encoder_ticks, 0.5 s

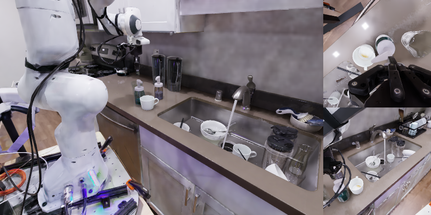R joints 37 6 4 -115 -2 121 73, 436 376 210, 0 0 -100, 49 87 0, 0. Camera -22 -492 468, 53 71 -46, 80 -60 -1
2467,2114,2097,740,2030,3426,2874,0

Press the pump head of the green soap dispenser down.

2468,2119,2098,748,2027,3419,2876,0
